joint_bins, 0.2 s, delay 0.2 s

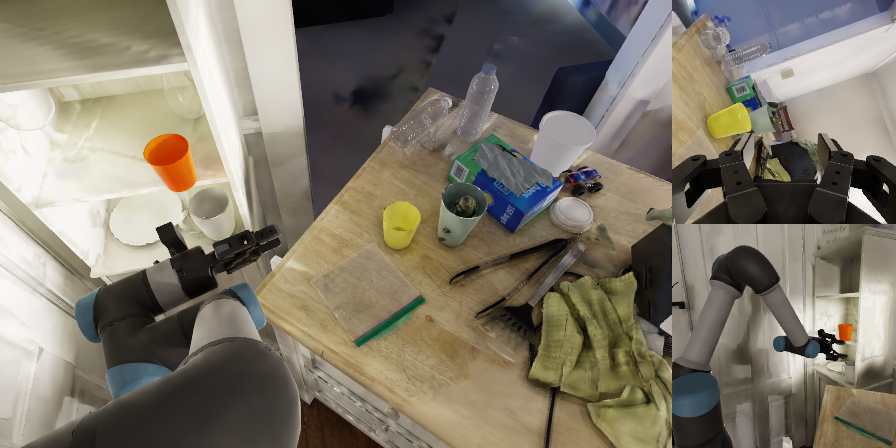R joints -170 -61 114 -137 -181 25, 552 -22 190, 17 -99 2, -33 -4 94, 57. Camera 149 -4 793, 54 -17 -82, -32 -95 -1

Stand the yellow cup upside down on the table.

116 121 144 168 91 187 174
